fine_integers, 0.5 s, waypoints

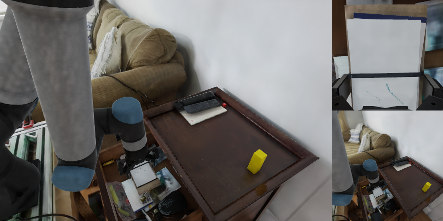R 334 6 -49, 0 0 -100, 100 4 0, 81. Camera 270 -375 532, 32 70 -63, 90 -44 -3
33417,622,-4942,21755,22589,-3,8099

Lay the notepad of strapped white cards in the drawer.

33295,742,-1257,21759,22605,-2,8496
